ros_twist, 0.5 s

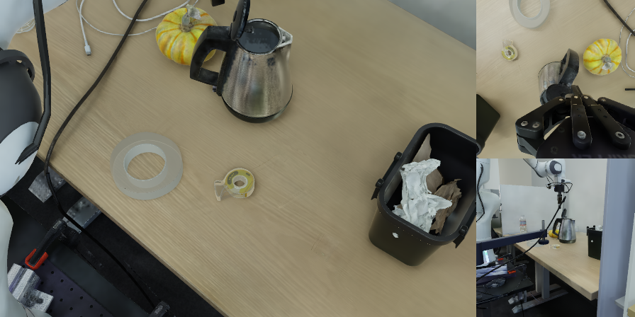R 575 50 267, 0 1 -100, 53 85 1, 0. Camera 67 -395 965, 38 30 -88, 62 -78 0

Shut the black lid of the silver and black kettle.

twist: {linear: {x: 0.004, y: 0.008, z: -0.022}, angular: {x: 0.00, y: 0.00, z: 0.00}}
gripper: {position: 0.000}
